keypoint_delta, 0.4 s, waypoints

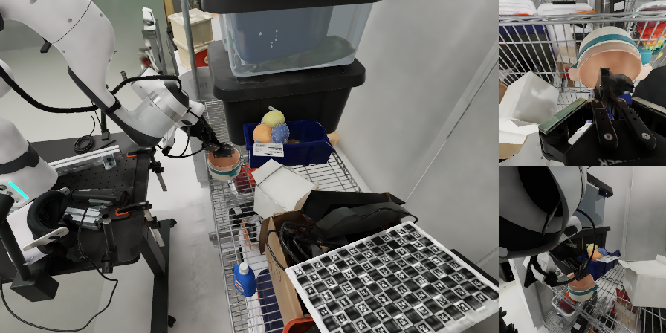R -104 642 718, 55 83 9, -19 2 98, 15. Camera 776, 0 72 70, 100 0 0

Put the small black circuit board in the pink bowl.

R505540502496500516502499486
